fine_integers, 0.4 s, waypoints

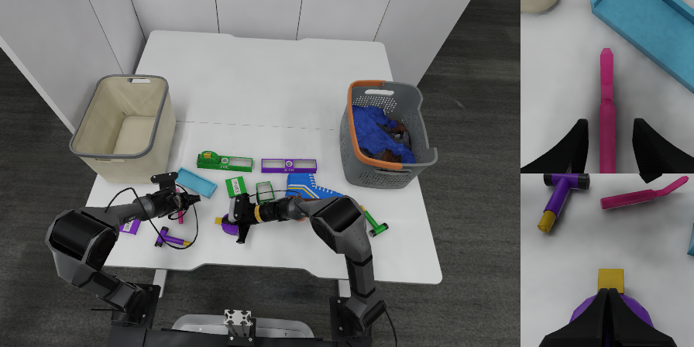R 260 80 42, 2 80 -60, 100 -2 -1, 0. L 307 247 60, 41 11 -91, 26 -97 0, 33. Camera -98 -29 973, 51 1 -86, 5 -100 2
26031,8005,4183,-16853,-16431,-8413,0,30678,24724,6034,-29851,-3952,-6634,3261

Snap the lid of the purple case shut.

26008,7075,1274,-17503,-16781,-7917,0,30686,24713,6054,-29850,-3946,-6631,3316
